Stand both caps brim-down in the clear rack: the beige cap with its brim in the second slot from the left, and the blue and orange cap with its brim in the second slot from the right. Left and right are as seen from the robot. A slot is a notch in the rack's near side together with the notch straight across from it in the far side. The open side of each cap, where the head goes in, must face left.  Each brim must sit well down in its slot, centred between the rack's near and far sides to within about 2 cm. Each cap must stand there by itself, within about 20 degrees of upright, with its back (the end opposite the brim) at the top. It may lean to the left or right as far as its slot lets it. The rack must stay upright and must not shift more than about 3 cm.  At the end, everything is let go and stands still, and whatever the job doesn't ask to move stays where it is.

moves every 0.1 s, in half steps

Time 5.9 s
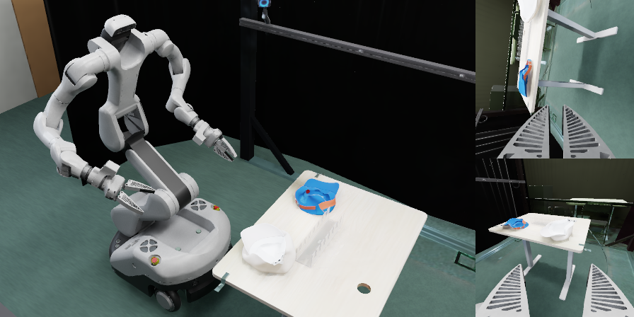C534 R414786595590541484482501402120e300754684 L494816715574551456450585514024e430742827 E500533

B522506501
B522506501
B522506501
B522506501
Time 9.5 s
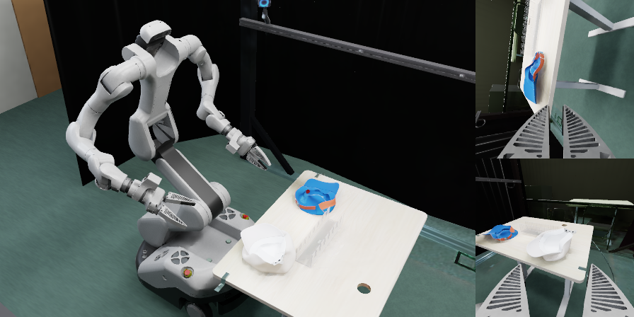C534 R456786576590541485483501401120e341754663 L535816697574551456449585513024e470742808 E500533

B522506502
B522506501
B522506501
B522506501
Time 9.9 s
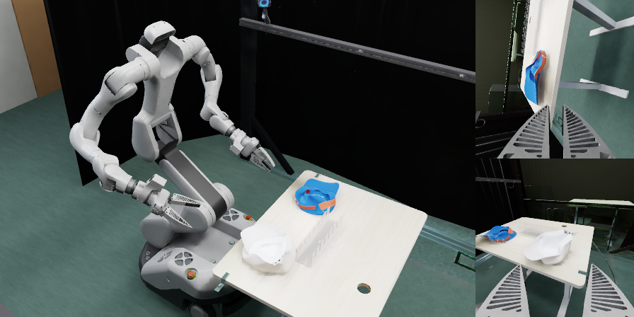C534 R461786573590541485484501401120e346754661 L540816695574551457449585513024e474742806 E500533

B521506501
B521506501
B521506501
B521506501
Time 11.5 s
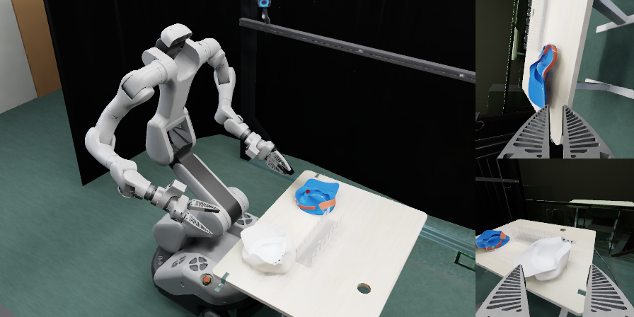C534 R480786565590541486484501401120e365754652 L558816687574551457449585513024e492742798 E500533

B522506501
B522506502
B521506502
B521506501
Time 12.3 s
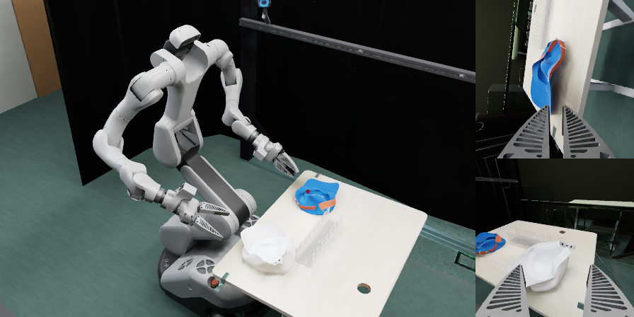C534 R490786561590541486484501401120e374754648 L567816683575551457449585513024e500742794 E500533

B522506501
B522506501
B522506501
B516505501
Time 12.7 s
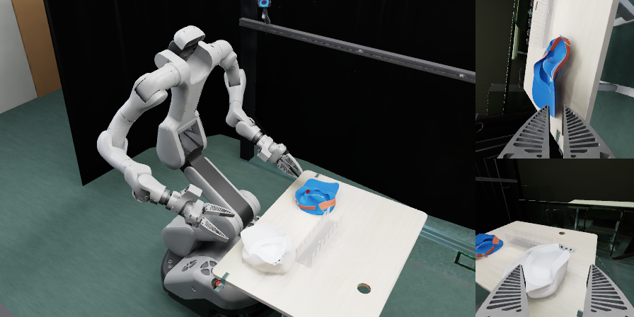C534 R494786559590541486484501401119e378754646 L572816681575551457449585513024e505742792 E500533

B511504501
B507503501
hold
hold
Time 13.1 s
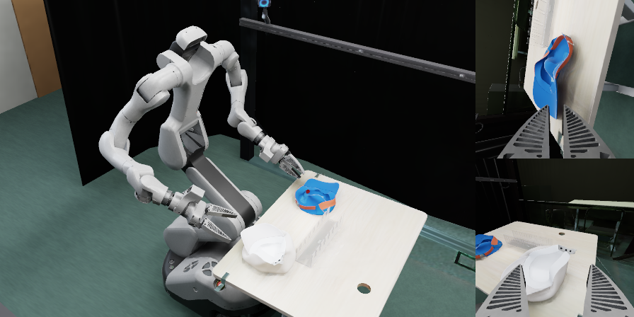C534 R496786558590541486485501401119e380754645 L573816681575551457449585513024e507742791 E500533

hold
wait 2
L511506498
L518510495
L530518487
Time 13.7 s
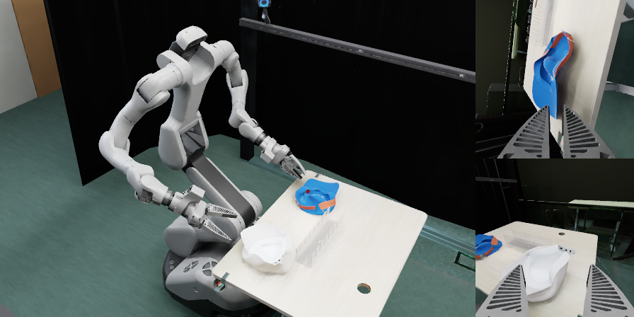C534 R496786558590541486485501401119e380754645 L576817680575551458449585513024e507742790 E500533

L536524482
L527514486499500498500
L523510487
L523512484
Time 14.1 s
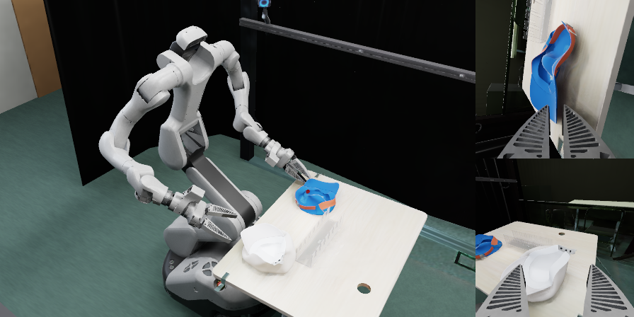C534 R496786558590541486485501401119e380754645 L581821679575551458450585513024e509744788 E500533

L523512484
L517508486
L514508488
L511510488
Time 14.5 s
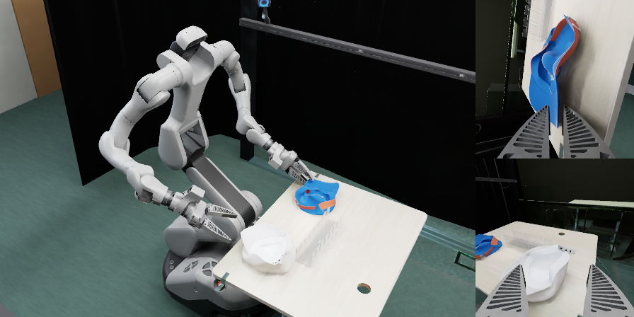C534 R496786558590541486485501401119e380754645 L585822677575550458450586513024e510745786 E500533

L509508489
L508506490
L506508491
L503506493
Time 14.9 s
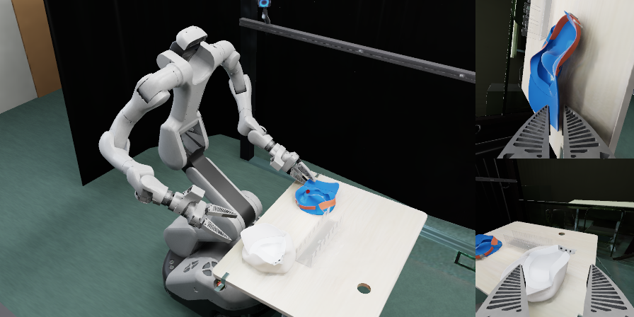C534 R496786558590541486485501401119e380754645 L586823676575550458450586513024e511746784 E500533

L503506493
L504506492
L504504492
L500504493
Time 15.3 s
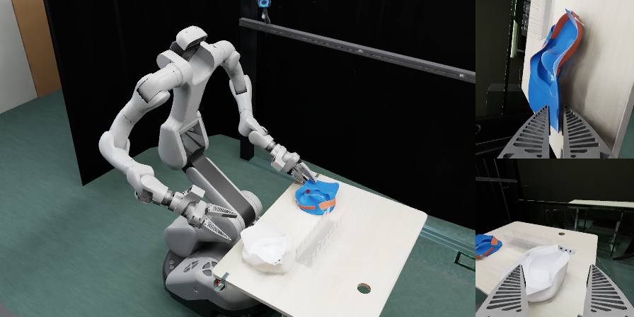C534 R496786558590541486485501401119e380754645 L587824675576550458450586513024e511746784 E500533

L498504494
L498504494500500500477
L499502496500500500477
L502500499500500500495
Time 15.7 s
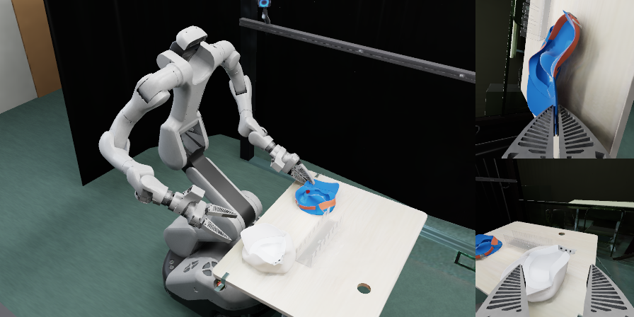C534 R496786558590541486485501401119e380754645 L587824675575550458450586513005e511746783 E500533

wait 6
L500488500
L499478498
L488456493495500503496
L476444490492502506496
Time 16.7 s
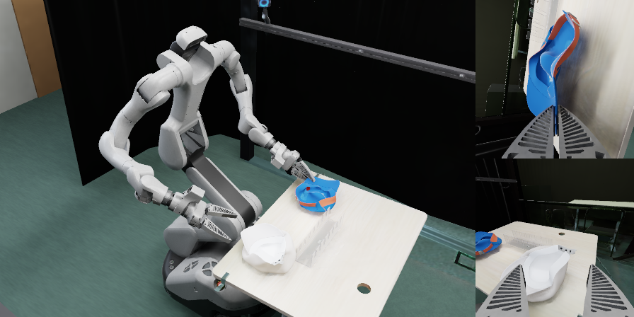C534 R496786558590541486485501401119e380754645 L586818673574550456449585511005e511745785 E500533

L448442480483504511496
L429444474478504517496
L424454467478506517496
L429462466480506516496
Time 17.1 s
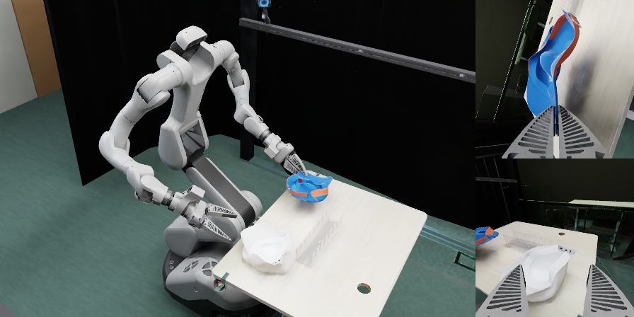C534 R496786558590541486485501401119e380754645 L576808669569551448441581502005e508741790 E500533

L435468469480504516496
L442468462478504517496
L446470452476506519496
L459472458481504515496
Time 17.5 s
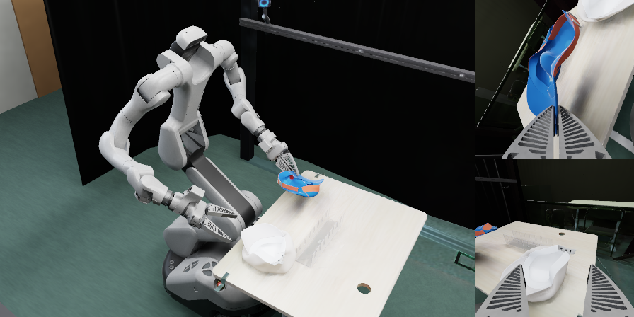C534 R496786558590541486485501401119e380754645 L564802661560551438431572492005e503741793 E500533

L468474449481504515496
L473474436476504519496
L481476443479504515496
L483480444480504514496
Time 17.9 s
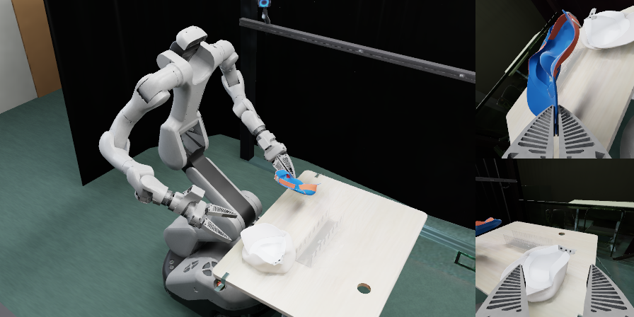C534 R496786558590541486485501401119e380754645 L559798650553548429423562485005e501743792 E500533

L482480435477504516496
L488478440480502514496
L488478440481504515496
L483476432478506517496
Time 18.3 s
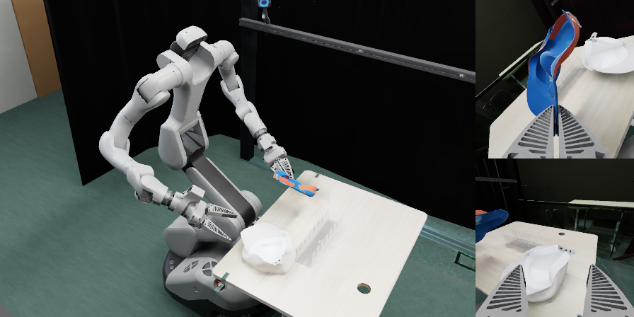C534 R496786558590541486485501401119e380754645 L556794638545543422416550479005e500748787 E500533

L488476443480504514496
L489478442479502515496
L484478434475504517496
L484478441480504514496
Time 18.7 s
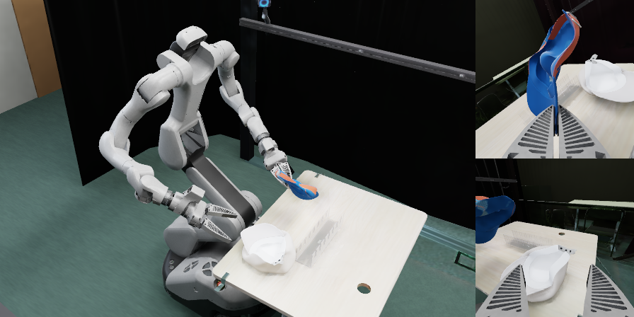C534 R496786558590541486485501401119e380754645 L553791626539535415411538475005e499753781 E500533

L490480439481504515496
L495480428478504517496
L498482436480502514496
L505484436482502512496
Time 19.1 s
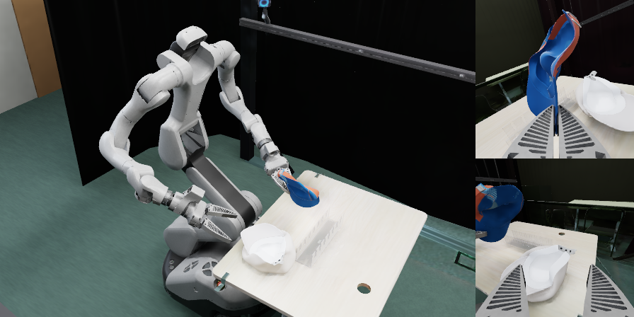C534 R496786558590541486485501401119e380754645 L553788615535529411407526473005e499757774 E500533

L510488430482504512496
L514488432483504511496
L519490432483504511496
L522490429482502512496
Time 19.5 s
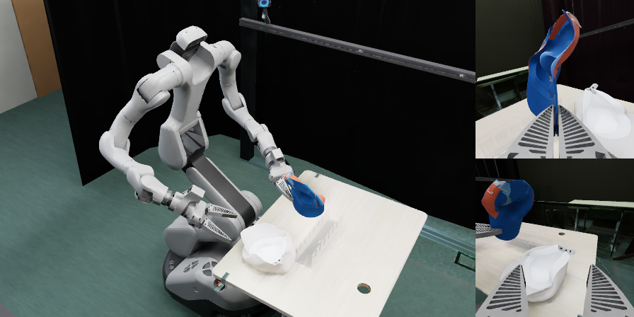C534 R496786558590541486485501401119e380754645 L556788601530521407405514473005e503761761 E500533

L524490428483502511496
L523490427483504511496
L524492428483504511496
L521492435485502510496
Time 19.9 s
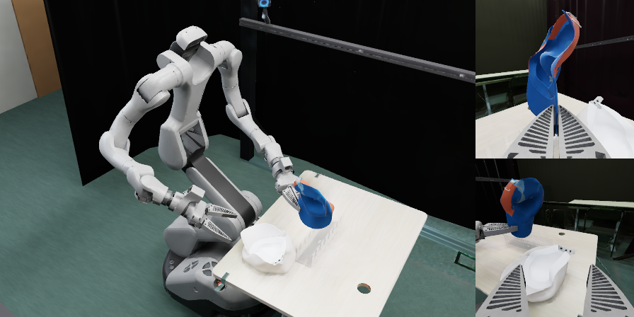C534 R496786558590541486485501401119e380754645 L561789589527514405404504474005e507762750 E500533

L516496445486502507496
L511498456489502505496
L508500466492502506496
L503504479495502503496
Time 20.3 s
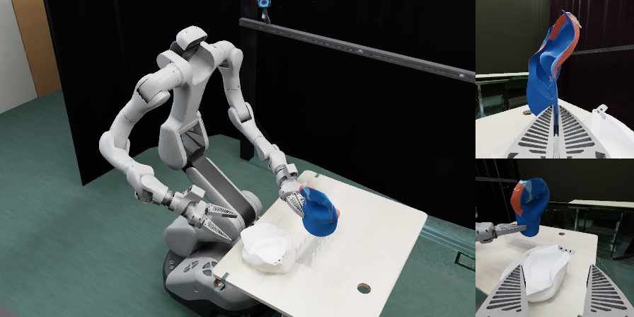C534 R496786558590541486485501401119e380754645 L564790580525508404403497475005e511762739 E500533

L499510488
L498512494
L497504495
L495502496
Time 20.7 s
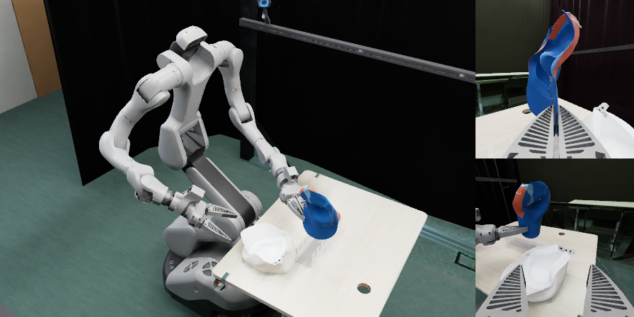C534 R496786558590541486485501401119e380754645 L564792579525508403403497475005e512761738 E500533

L495504496
L496508498
L496506498
L495504496
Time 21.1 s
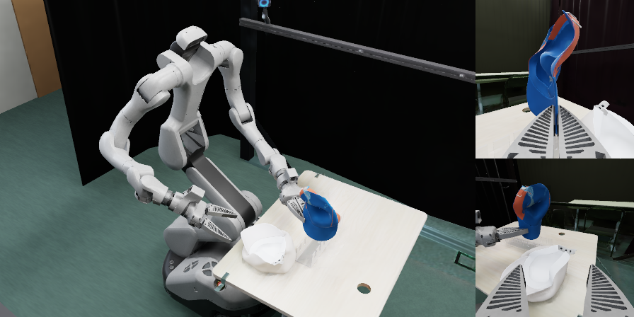C534 R496786558590541486485501401119e380754645 L564794579525508403403497475005e512761737 E500533

L495504496
L495502496
L496498498
L496496498
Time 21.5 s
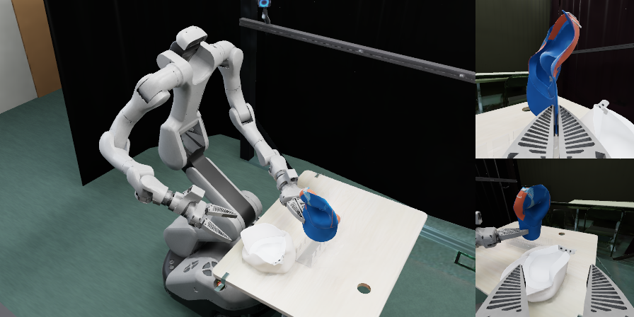C534 R496786558590541486485501401119e380754645 L564795579525508403403497475005e512761736 E500533

L496496498
L496496498
L496496498
L496496498
L497496499
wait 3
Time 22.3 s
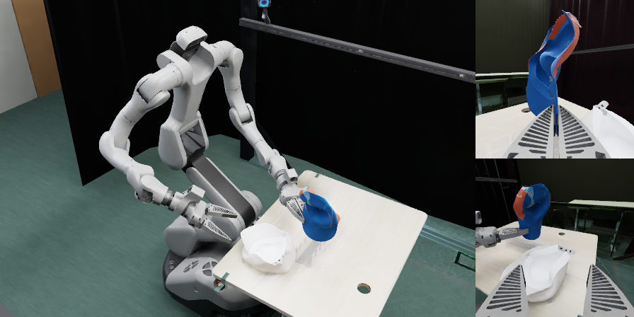C534 R496786558590541486485501401119e380754645 L564794579525507403403497475005e512761736 E500533

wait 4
L499502498
L499502498498500501496
L501504497
L499504496497498499496
L499504496
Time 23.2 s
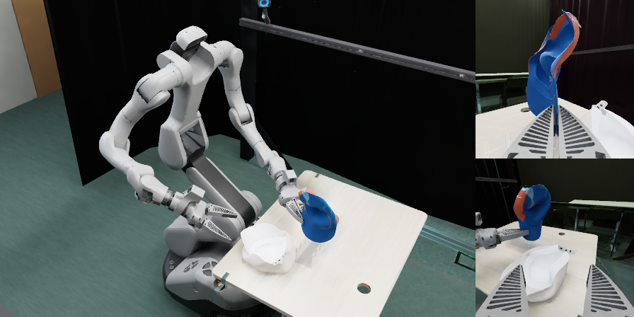C534 R496786558590541486485501401119e380754645 L563795578525507403403496475005e512761735 E500533

L501506497
L503506498
L503508498
L504504499
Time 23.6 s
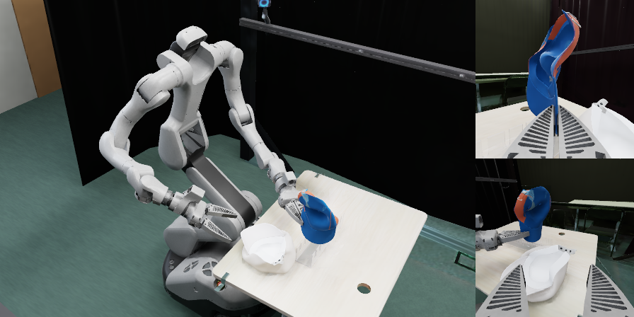C534 R496786558590541486485501401119e380754645 L563797578525506403403496475005e512761734 E500533

L504504499
L503508501
L502510499
L501508497
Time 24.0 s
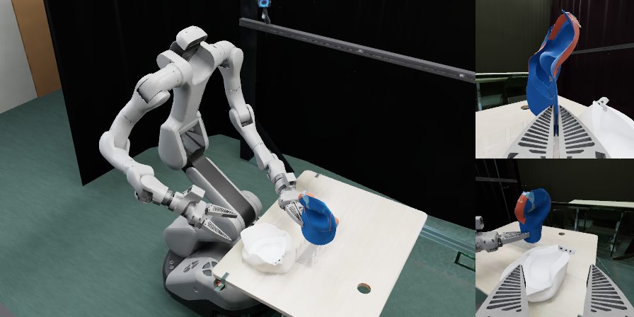C534 R496786558590541486485501401119e380754645 L563799578525506403403496475005e512761733 E500533

L502508499
L502508499
L499506498
L499506498
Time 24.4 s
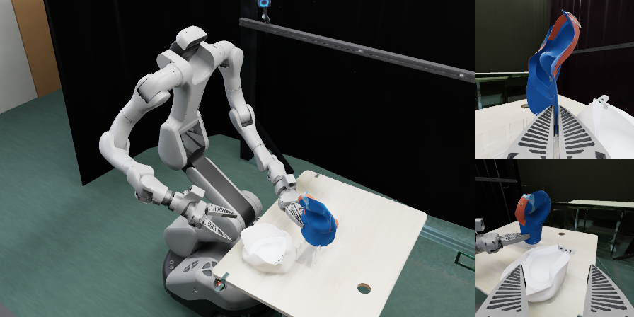C534 R496786558590541486485501401119e380754645 L563801578525506403403496474005e512761732 E500533

L501508497
L501508497
L501506497
L500506500
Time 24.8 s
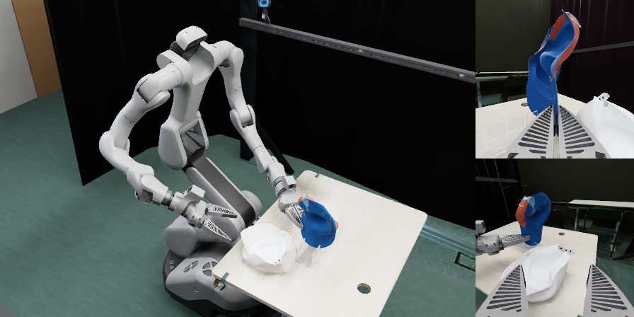C534 R496786558590541486485501401119e380754645 L563802578525506403403496474005e513760731 E500533

L500508500
L499510498
L501508497
L501510497
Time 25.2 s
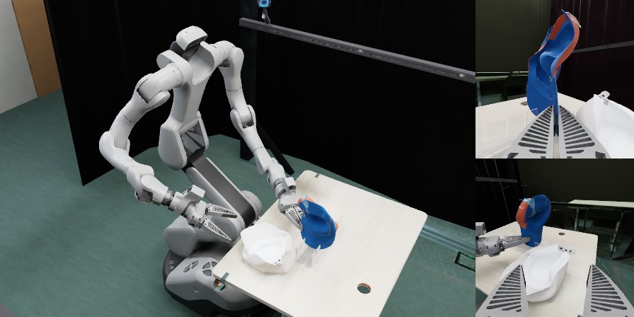C534 R496786558590541486485501401119e380754645 L563804578525506403403497474005e513760729 E500533

L500510500
L500512500
L500508500
L501508497
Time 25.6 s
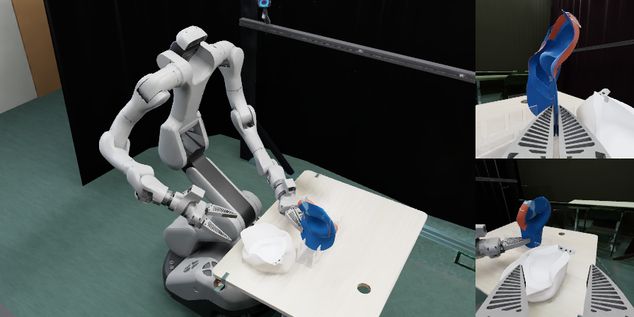C534 R496786558590541486485501401119e380754645 L563806578525506403403497474005e514759728 E500533

L501508497
L499510498
L500510500
L500510500
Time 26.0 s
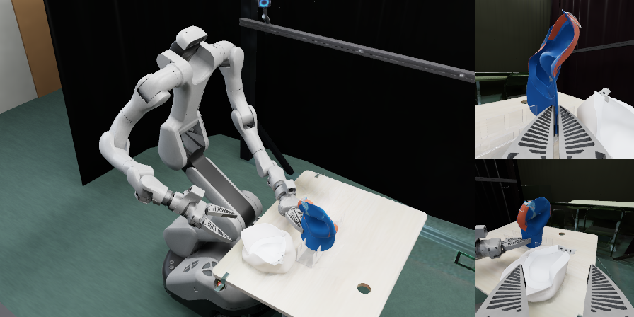C534 R496786558590541486485501401119e380754645 L564807578525505403403497475005e515759725 E500533

L500500500
hold
hold
L503504501
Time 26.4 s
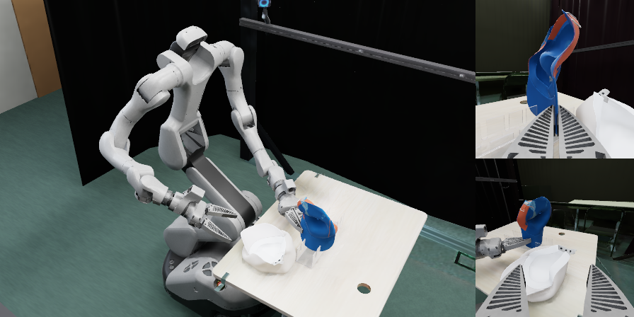C534 R496786558590541486485501401119e380754645 L563806577525506403403497475005e515759726 E500533

L503504501
R499500503503502498460 L501504502499500498522
R502500506508502497460 L501504502499500498522
R502502513517504496460 L502498499500500500516
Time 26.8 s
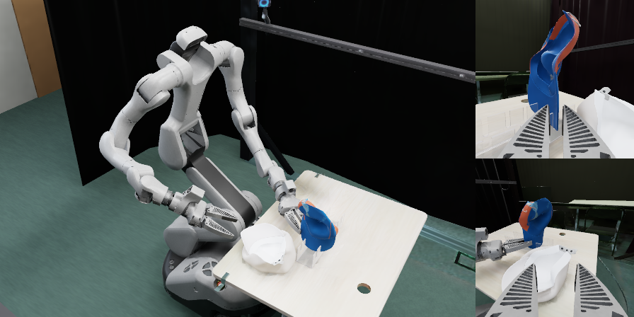C534 R496786559591540487484505401069e381754645 L564807578525506403403497475024e515759726 E500533

R504502519525506495460 L499494498
R504500524532508493465 L497500507
R505500528533510492489 L497504514
R505502528536510492500 L494500526
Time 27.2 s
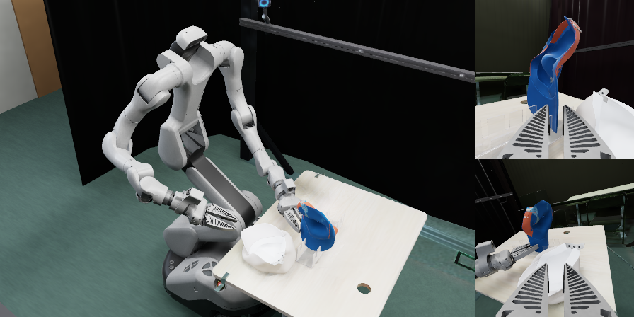C534 R497787564592539490480524405029e383756647 L563806578525505403403497475025e514759727 E500533

R505504528536510492500 L491498540
R505508525536510492500 L488492557
R505512525533510492500 L483486567499500503500
R503510515521508495500 L486492551
